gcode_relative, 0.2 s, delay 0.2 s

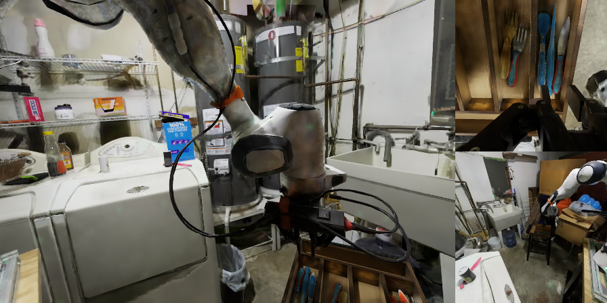R 580 -280 -79, 20 4 -98, -29 96 -2, 23. Camera 168 -464 242, 68 71 -16, 71 -70 -7

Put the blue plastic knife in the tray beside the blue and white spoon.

G91 G1 X0.4 Y-0.1 Z-0.2 A0.3 B0.1 C0.1 S23.1
